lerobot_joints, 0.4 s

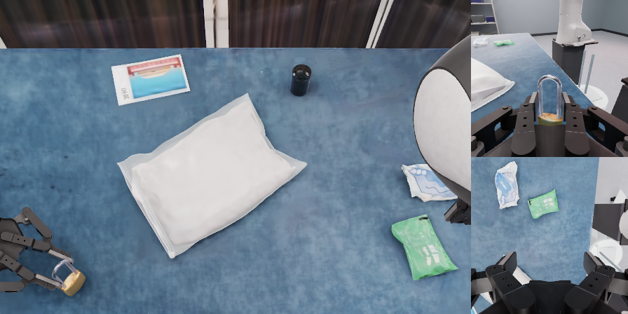R joints -1 -39 -1 -153 0 113 45, 331 -258 292, -2 2 -100, -100 4 2, 85. L joints 16 28 13 -133 -41 90 127, 309 252 78, -34 -88 -32, -93 36 0, 28. Camera 81 -6 817, 48 -2 -88, -4 -100 0
{"right_j1.pos": -0.7, "right_j2.pos": -39.4, "right_j3.pos": -0.9, "right_j4.pos": -153.5, "right_j5.pos": 0.2, "right_j6.pos": 113.0, "right_j7.pos": 45.5, "right_grip.pos": 100, "left_j1.pos": 16.1, "left_j2.pos": 28.3, "left_j3.pos": 12.6, "left_j4.pos": -132.8, "left_j5.pos": -41.1, "left_j6.pos": 89.9, "left_j7.pos": 126.6, "left_grip.pos": 33}

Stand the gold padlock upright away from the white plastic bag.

{"right_j1.pos": -0.7, "right_j2.pos": -39.4, "right_j3.pos": -0.9, "right_j4.pos": -153.5, "right_j5.pos": 0.2, "right_j6.pos": 113.0, "right_j7.pos": 45.5, "right_grip.pos": 100, "left_j1.pos": 16.3, "left_j2.pos": 29.3, "left_j3.pos": 12.3, "left_j4.pos": -132.5, "left_j5.pos": -41.3, "left_j6.pos": 90.4, "left_j7.pos": 127.0, "left_grip.pos": 0}
